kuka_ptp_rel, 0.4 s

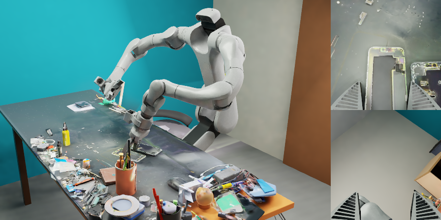R joints -24 -75 -83 -99 113 0 64, 342 -75 323, 28 92 27, 68 0 -73, 90. L joints 22 44 65 -115 -52 70 -10, 321 2 22, 18 -40 -90, -91 -41 0, 82. Base. Camera 1062 1447 830, -52 -78 -34, -83 55 0

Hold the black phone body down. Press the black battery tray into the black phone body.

R: GRIP(90.2)
L: PTP_REL {A1 -1.65, A2 0.60, A3 1.89, A4 0.41, A5 -1.90, A6 -1.47, A7 1.57}
L: GRIP(82.6)
